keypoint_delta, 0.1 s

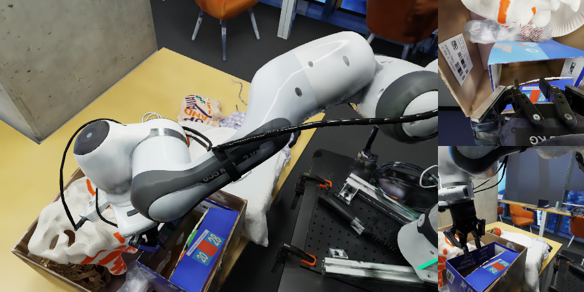R -123 716 309, 22 97 -6, 45 -5 89, 45. Camera 1010, 0 78 63, 100 0 0

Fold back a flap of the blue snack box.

R500537537535481468536488477
